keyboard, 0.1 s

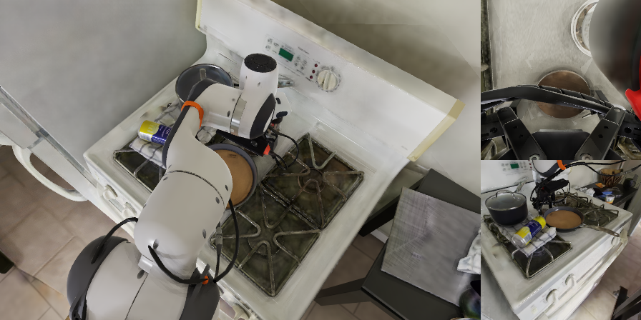R 43 821 466, -1 100 -2, 85 -1 -52, 81. Camera 827, 1 89 45, 100 -1 0

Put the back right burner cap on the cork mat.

> x40
